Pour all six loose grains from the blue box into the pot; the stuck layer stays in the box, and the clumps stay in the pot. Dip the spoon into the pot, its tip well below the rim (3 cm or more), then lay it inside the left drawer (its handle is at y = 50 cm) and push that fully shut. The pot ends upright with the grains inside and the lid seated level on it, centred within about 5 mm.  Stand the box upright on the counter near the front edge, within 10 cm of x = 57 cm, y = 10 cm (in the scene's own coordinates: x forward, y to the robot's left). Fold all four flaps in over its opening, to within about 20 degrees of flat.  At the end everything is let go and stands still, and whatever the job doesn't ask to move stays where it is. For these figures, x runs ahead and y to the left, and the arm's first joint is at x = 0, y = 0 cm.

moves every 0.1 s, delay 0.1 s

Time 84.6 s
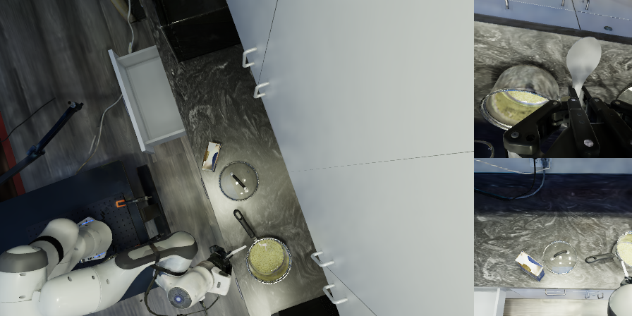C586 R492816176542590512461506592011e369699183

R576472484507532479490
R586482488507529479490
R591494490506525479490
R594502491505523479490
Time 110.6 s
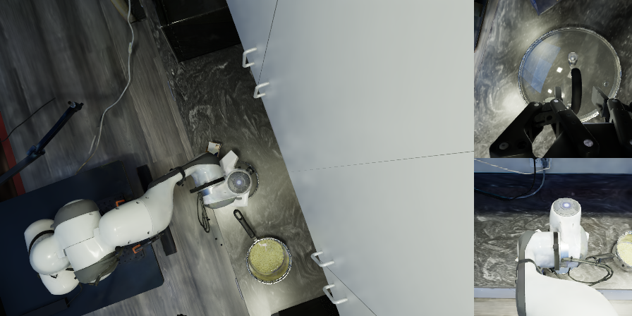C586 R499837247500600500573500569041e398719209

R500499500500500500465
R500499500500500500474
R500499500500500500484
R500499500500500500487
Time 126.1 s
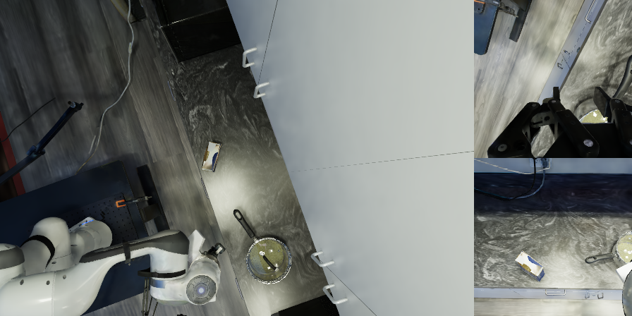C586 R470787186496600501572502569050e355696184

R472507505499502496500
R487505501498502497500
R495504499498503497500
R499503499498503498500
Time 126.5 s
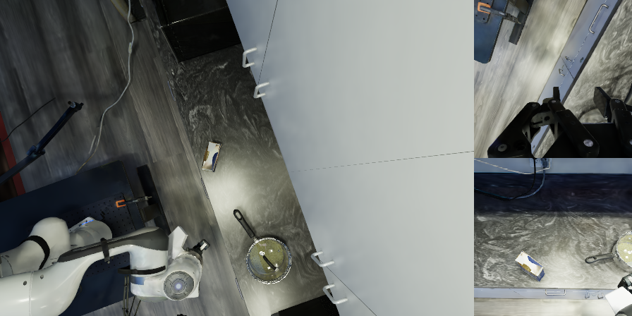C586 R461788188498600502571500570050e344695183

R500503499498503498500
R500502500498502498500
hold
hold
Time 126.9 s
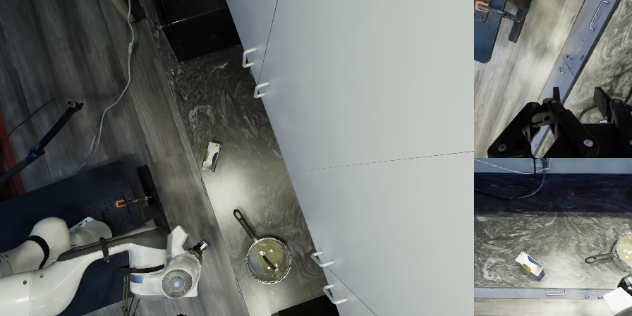C586 R461789188499600500573500569050e344695183

hold
hold
hold
hold
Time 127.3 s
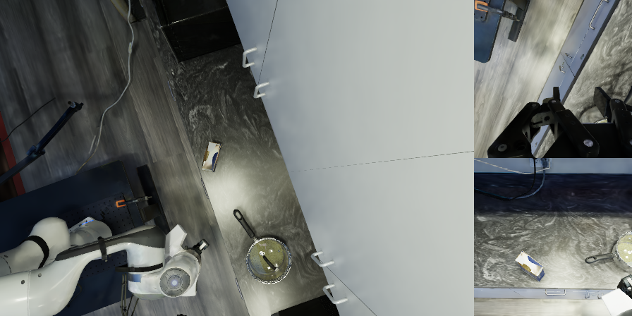C586 R460789188500600500573500568050e343695183

hold
hold
hold
hold
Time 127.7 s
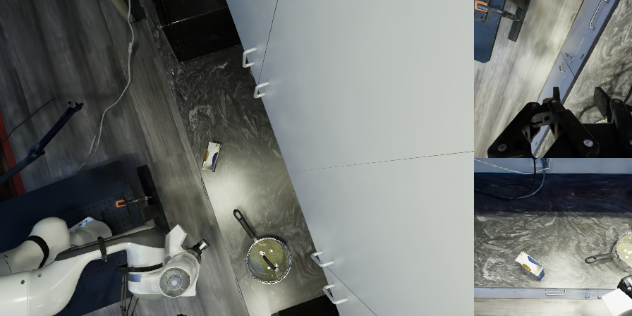C586 R460789188500600500573500568050e343695183

hold
hold
hold
hold
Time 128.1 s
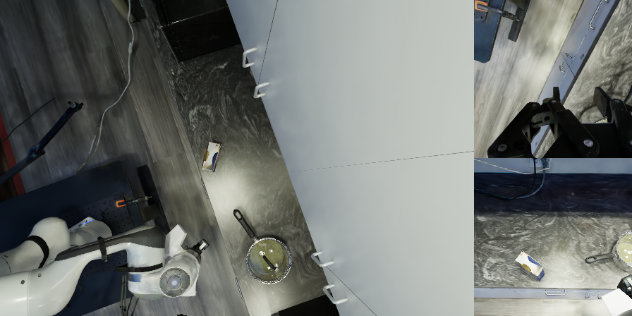C586 R460789188500600500573500568050e343695183

hold
hold
hold
hold
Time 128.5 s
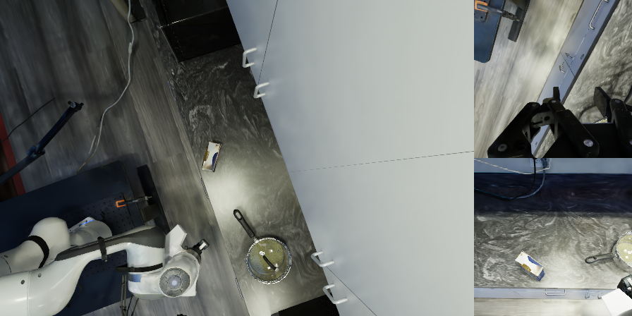C586 R460789188500600500573500568050e343695183

done
